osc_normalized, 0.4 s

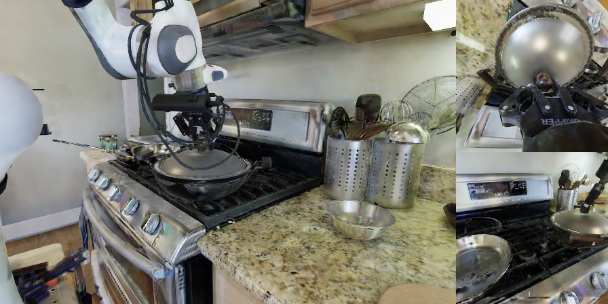R 479 115 169, 33 19 -93, -51 86 0, 42. Camera 93 -455 297, 62 75 -21, 77 -64 0

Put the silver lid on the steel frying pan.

[0.000, 0.008, 0.107, 0.000, 0.000, -0.004, 0.97]
